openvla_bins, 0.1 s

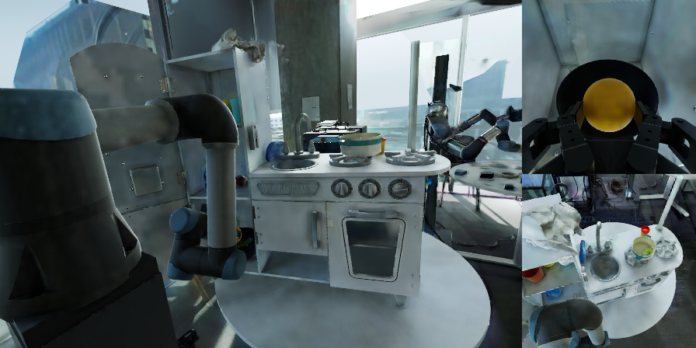R -115 229 972, 37 35 86, 92 1 -40, 56. Camera 646, -10 -96 -24

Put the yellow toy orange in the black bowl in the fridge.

129 130 132 127 126 128 50
